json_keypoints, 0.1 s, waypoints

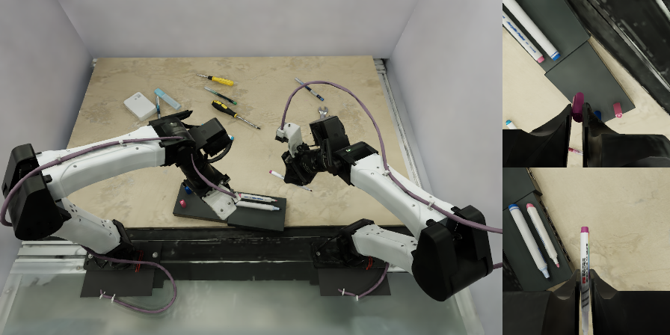R 195 -143 92, 28 62 -74, 81 -56 -16, 9. L 135 65 120, -18 -29 -94, -69 72 -9, 12. Camera -186 -36 830, 49 -1 -87, -1 -100 0
{"right": {"points": [161.2, -217.2, 180.1, 182.9, -135.0, 94.2, 206.4, -151.2, 89.5]}, "left": {"points": [156.6, 100.2, 232.7, 123.6, 77.0, 118.6, 145.7, 53.8, 121.5]}}

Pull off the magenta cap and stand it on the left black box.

{"right": {"points": [158.0, -218.2, 178.9, 180.5, -133.5, 96.3, 197.5, -143.5, 93.1]}, "left": {"points": [151.0, 109.0, 212.1, 114.8, 87.6, 99.3, 128.9, 73.4, 99.2]}}
